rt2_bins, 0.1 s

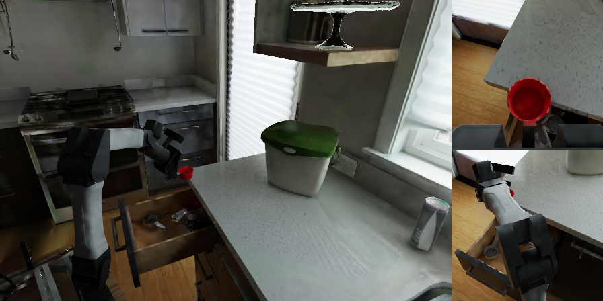R 388 217 56, 69 3 -72, 2 -100 -2, 14. Camera -56 -581 603, 61 66 -44, 74 -67 1

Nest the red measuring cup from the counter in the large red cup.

0 122 129 120 129 137 124 255
